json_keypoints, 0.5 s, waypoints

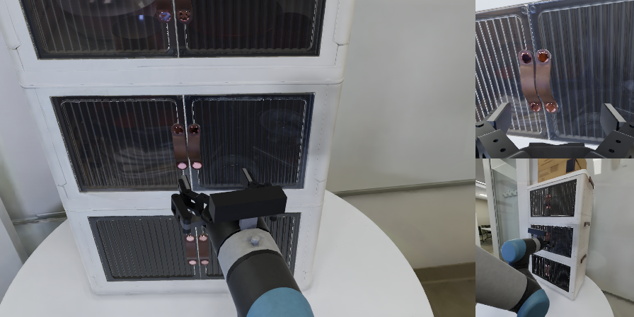R 705 -67 415, 99 12 -12, 11 -99 -13, 85. Camera 167 -9 947, 73 -13 -67, -18 -98 -1
{"arm": {"points": [586.6, -81.5, 429.2, 699.1, -14.9, 421.3, 710.5, -118.4, 408.2]}}

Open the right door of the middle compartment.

{"arm": {"points": [579.8, -74.5, 404.1, 689.0, -2.2, 403.9, 707.0, -105.5, 402.7]}}
